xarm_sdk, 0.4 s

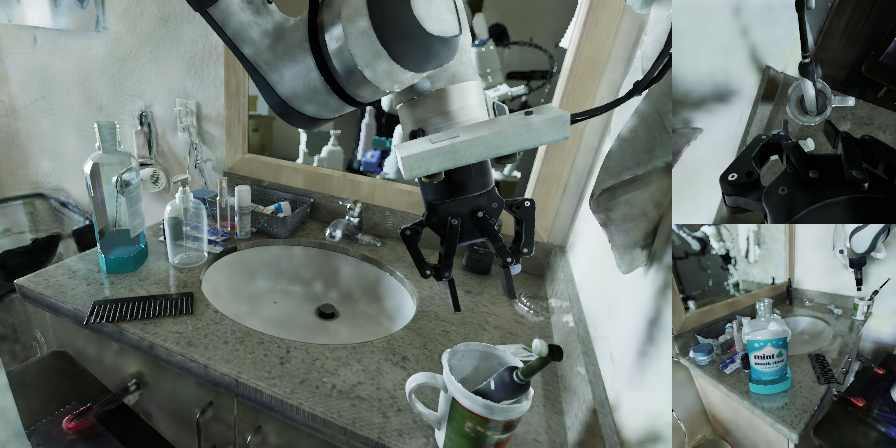R 372 -334 176, -7 -43 -90, -48 81 -35, 53. Camera -24 -376 397, 80 46 -39, 53 -84 9
arm.set_servo_cartesian([372.0, -334.0, 175.7, -158.7, -15.1, -155.1])
arm.set_gripper_position(517)

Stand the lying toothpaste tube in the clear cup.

arm.set_servo_cartesian([395.0, -319.8, 149.4, -157.6, -2.6, -172.7])
arm.set_gripper_position(509)
